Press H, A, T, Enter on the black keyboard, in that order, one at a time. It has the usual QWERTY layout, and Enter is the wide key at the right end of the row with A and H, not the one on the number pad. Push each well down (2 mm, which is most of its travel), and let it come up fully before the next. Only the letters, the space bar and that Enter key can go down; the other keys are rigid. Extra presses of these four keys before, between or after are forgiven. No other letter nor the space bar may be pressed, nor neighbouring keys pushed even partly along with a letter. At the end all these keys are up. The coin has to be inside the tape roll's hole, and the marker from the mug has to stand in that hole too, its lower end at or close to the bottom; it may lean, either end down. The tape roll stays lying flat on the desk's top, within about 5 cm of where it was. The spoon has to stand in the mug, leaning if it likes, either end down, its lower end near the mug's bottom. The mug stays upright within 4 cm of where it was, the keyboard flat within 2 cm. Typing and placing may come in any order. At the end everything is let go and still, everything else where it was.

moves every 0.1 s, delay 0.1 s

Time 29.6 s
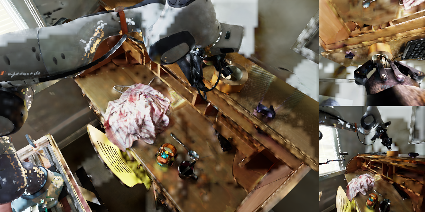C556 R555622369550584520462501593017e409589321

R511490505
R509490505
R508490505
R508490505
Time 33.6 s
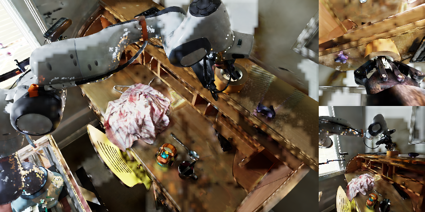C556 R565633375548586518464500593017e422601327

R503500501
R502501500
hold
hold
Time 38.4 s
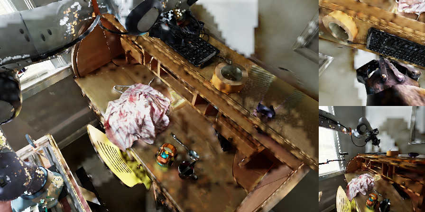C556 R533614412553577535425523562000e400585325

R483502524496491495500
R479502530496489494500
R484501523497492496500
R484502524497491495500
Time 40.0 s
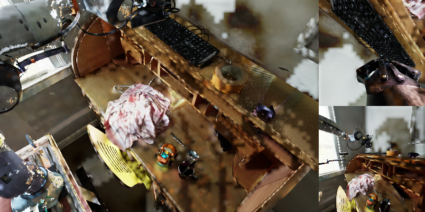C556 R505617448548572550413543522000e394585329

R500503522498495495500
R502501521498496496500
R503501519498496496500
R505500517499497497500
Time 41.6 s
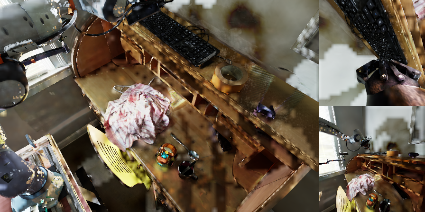C556 R497619460546571553414550508000e394587334

R510497503
R507497501
R503497500
R499498499
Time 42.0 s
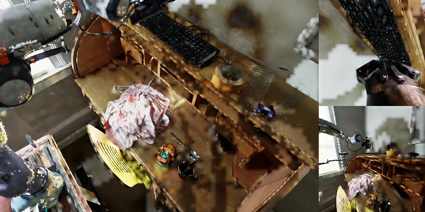C556 R500619461548570553414551509000e396589336

R497499498
R497500498
R497501498
R497501498
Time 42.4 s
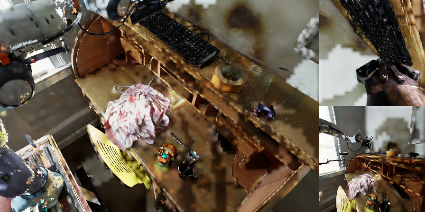C556 R501618461548570553415551510000e396589336

R497501499
R497500499
R497500499
R497500499
R498500499
R498500499
R498500498
R498500498
R499502498
R499504499
R499510499
R500515500
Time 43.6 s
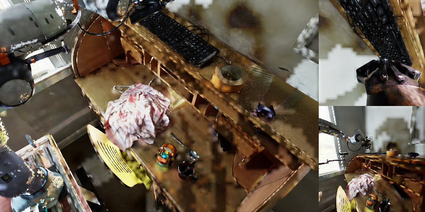C556 R500619461548571552414550510000e396589336

R500519501
R501519502
R502516503
R503513503
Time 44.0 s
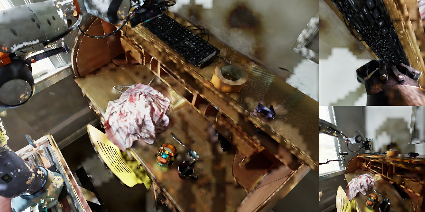C556 R500624460547572551414549509000e396589336

R503511503
R504510504
R504510504
R504509504502499498500
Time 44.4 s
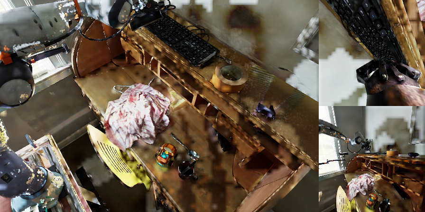C556 R500627460546572551413549509000e396589336

R504508504502499498500
R504506504
R504504504
R504502504
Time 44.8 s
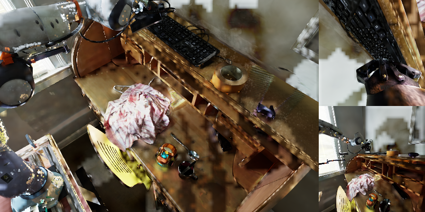C556 R500629460546572551413549509000e396589336

R504501504
R504501504
R504502503
R503501502
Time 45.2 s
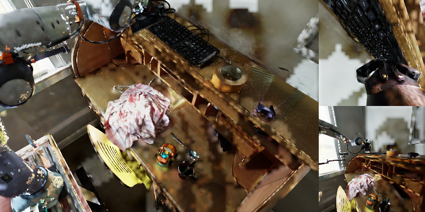C556 R500629461547571552414550509000e396589336

R503501501
hold
hold
hold
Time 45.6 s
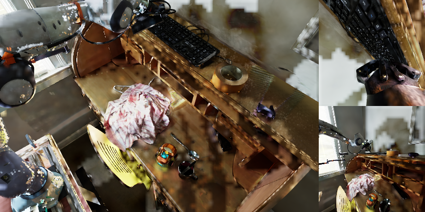C556 R501630461547571552414551510000e396589336

hold
R500499502
hold
hold
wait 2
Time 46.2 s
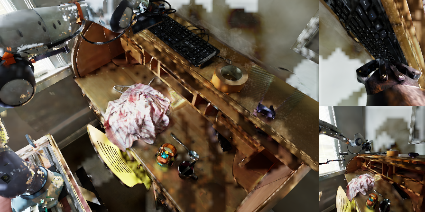C556 R501630461547571553414551509000e396589336

hold
hold
hold
hold
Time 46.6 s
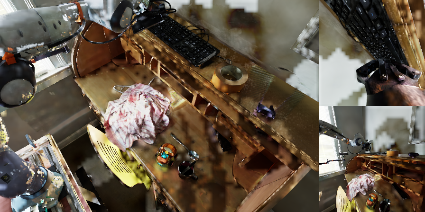C556 R501630462547570553414551509000e397589336

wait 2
R499503498
R499506498
R499507498
R499509497
R499510497
R498508497
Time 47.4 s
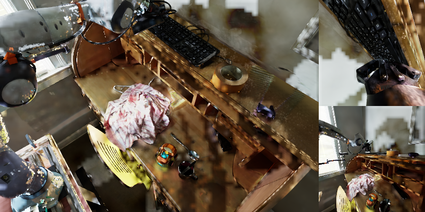C556 R501631462547571552414550509000e397590337

R498506497
R498504497
R498504497
R498504497
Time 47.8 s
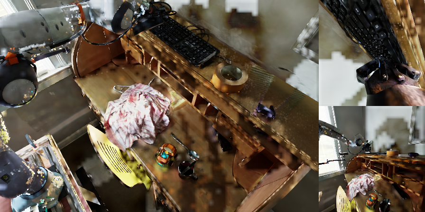C556 R501632462547571552414550509000e397590337

R497503496
R497502496
R497502496
R497502496
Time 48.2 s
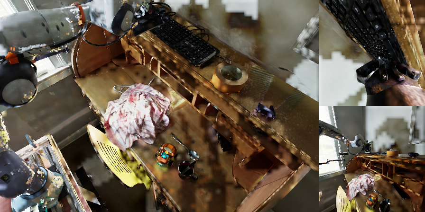C556 R501633462548570553415551509000e397590337

R497502496
R497502497
R498502498
R498502499
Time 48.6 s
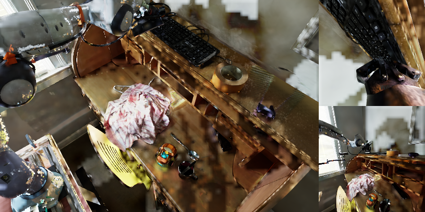C556 R501633461548570553414551509000e397589336

R499502499
hold
hold
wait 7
R500500500
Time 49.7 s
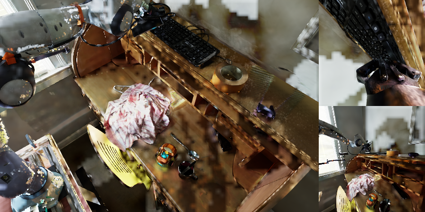C556 R501633461547570553414551509000e396589336

R500498501
R500493501
R501488501
R501482502
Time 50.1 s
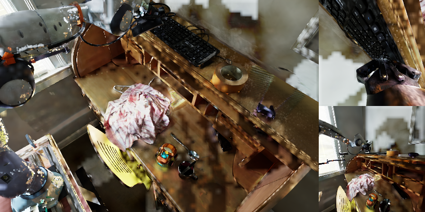C556 R500633460547571552414550509000e396589336

R502477503
R499474510
R495472517503500498500
R487474528503500498500
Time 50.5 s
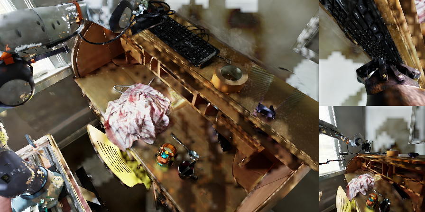C556 R499631460545573551413549507000e396589336

R482477537503501498500
R485480537504502497500
R489484538504503497500
R495487535504503497500
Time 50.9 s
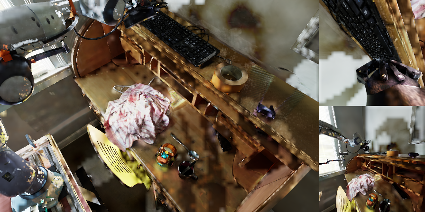C556 R490629467543574552412548505000e394589338

R499487531504504497500
R501486528504504496500
R504485523504504496500
R506487520504504496500
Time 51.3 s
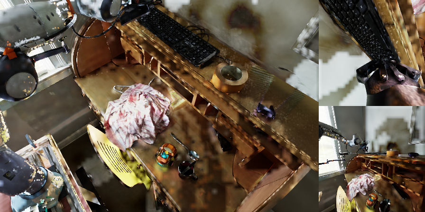C556 R485630474543574552412548505000e394591341

R507489517504504496500
R508490515504503497500
R507491515504503497500
R508489514504503497500
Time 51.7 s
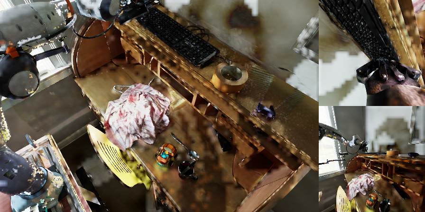C556 R484632476543574551412548505000e394592343

R508490513505503496500
R509490512505503496500
R509489511505503496500
R510488511505503496500
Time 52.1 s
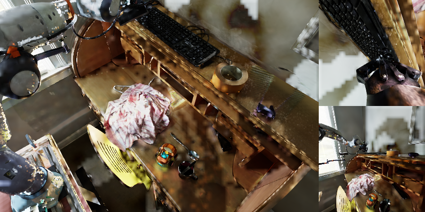C556 R484633477543574551412548505000e394593343

R510488511505503496500
R510488511505503496500
R510488511505503496500
R510488511505503496500
R508489510505502497500
R506491508503502498500
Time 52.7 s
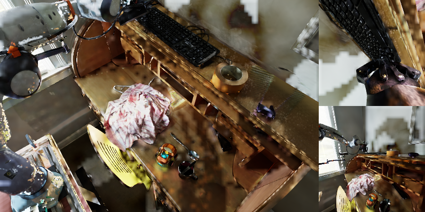C556 R485632478545573552413549507000e394593344

R504493505
R502495503
R500498501
hold
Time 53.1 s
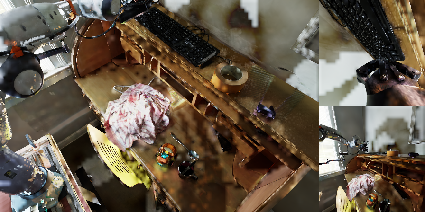C556 R486630480547571553414550510000e394594345

R499501498
R499501498
R499501498
R499501498
R499501498
R499501498
R499501498
R499501498
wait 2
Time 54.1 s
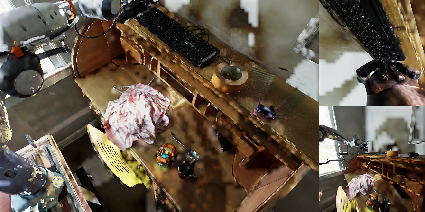C556 R486630480547571552414550510000e395595346

hold
R499502499
R499504499
R500507499
R500509499
R500508500
R500508500
R500507501
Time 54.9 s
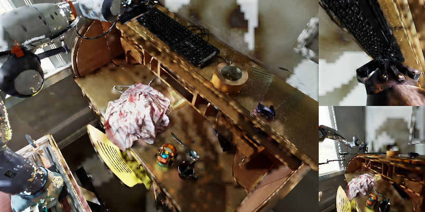C556 R486632479547572552414550509000e395595346

R500506501
R500504502
R500504502
R500503502
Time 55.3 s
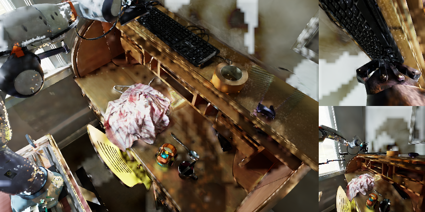C556 R486633479547572551414550509000e395595346

R500503502
R500503501
R500503501
R500503500
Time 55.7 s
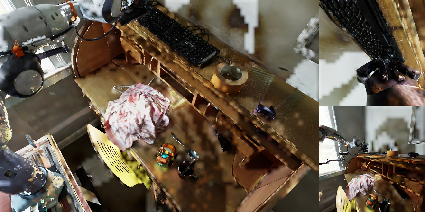C556 R486633480547571552414550509000e395595346

R500503499
R499503499
R499503499
R499503499
R499503499
R499501499
R499500499
R499496499
R499491499
R499486499
R499481499
R502477497
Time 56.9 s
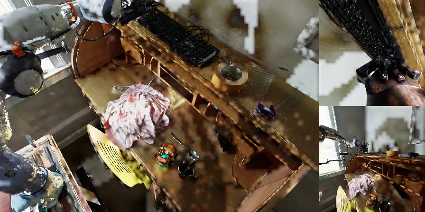C556 R486633480547571553414550510000e395595345

R506474495
R517475487
R525477481
R523480483
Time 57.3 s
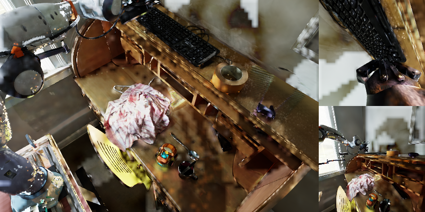C556 R488630478548571552414550511000e395594345

R521483484
R517484487501496500500
R514485489501496500500
R512485490501496500500
